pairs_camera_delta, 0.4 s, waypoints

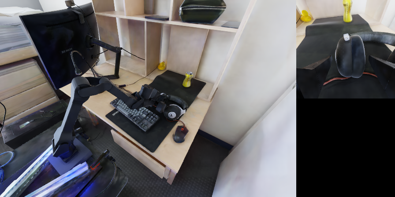R 69 11 813, 61 -7 79, 70 51 -50, 76. Camera 618, 0 -76 -65

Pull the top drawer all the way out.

position x=-32 y=-12 z=-58 rotation rx=+0.4 ry=+0.1 rz=+0.4 grip=-1
